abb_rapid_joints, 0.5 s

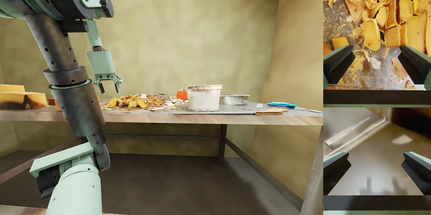R joints 109 -88 -67 -82 13 52 -8, 743 -420 -652, 77 1 -64, -1 -100 -3, 75. L joints -103 99 -30 83 -2 95 -4, 290 633 88, 31 28 -91, 74 -67 5, 69. Torso joints 0. Base. Head 46 10. Camera 72 29 97, 69 70 -15, 71 -70 0
T_ROB_R: MoveAbsJ [108.9,-88.1,-67.2,-81.6,13.2,51.6,-7.7], vmax, fine, tool0;
T_ROB_R: g_MoveTo 75.4;
T_ROB_L: MoveAbsJ [-103.2,99.4,-29.6,83.1,-2.5,94.7,-3.6], vmax, fine, tool0;
T_ROB_L: g_MoveTo 68.7;
Set_torso [0.0];
Set_base [0.0,0.0,0.0];
Set_head [46.0,10.0];

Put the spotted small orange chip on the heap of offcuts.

T_ROB_L: MoveAbsJ [-105.5,101.0,-28.3,88.4,-3.6,88.5,-2.6], vmax, fine, tool0;
T_ROB_L: g_MoveTo 64.4;
Set_head [45.9,10.0];
